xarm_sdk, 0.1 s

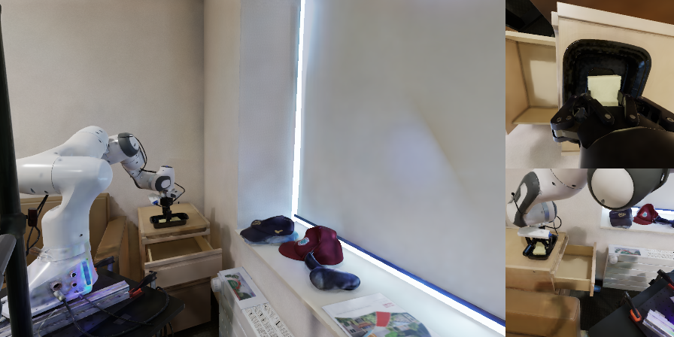R 691 319 6, 5 8 -100, 52 85 9, 58. Camera -380 -806 543, 88 45 -13, 45 -89 2
arm.set_servo_cartesian([690.7, 318.9, 6.3, 174.6, -0.2, 148.3])
arm.set_gripper_position(575)

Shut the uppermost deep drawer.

arm.set_servo_cartesian([690.4, 318.7, 20.9, 174.6, -0.1, 148.4])
arm.set_gripper_position(181)
